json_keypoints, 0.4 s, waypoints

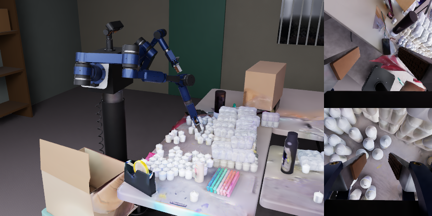R 562 -78 102, 32 19 -93, 49 -87 0, 47. L 273 485 298, 55 0 -83, 47 -83 31, 75. Camera 932 -1742 847, -32 88 -34, 94 34 0
{"right": {"points": [524.0, -100.2, 213.9, 545.5, -48.7, 102.5, 578.7, -107.1, 102.1]}, "left": {"points": [206.7, 484.9, 398.0, 295.4, 445.5, 313.0, 250.8, 524.0, 283.2]}}

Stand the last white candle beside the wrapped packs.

{"right": {"points": [502.6, -163.8, 269.3, 523.3, -111.4, 157.9, 557.7, -171.5, 157.5]}}
